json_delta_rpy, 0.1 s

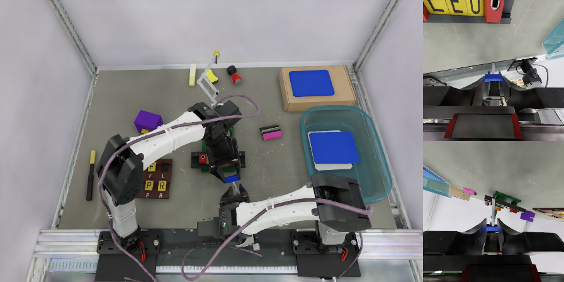R 137 -37 111, 68 -13 -72, -14 94 -30, 30. L 175 -19 137, -19 -31 -93, 16 -94 29, 43. Camera -167 8 959, 49 4 -87, 1 -100 -4

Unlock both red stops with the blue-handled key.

{"right": {"position": {"x": 0.4, "y": 1.0, "z": 1.1}, "rotation": {"roll": 0.6, "pitch": -0.2, "yaw": 0.0}, "grip": 0.33}, "left": {"position": {"x": 0.0, "y": 0.1, "z": -0.4}, "grip": 0.36}}
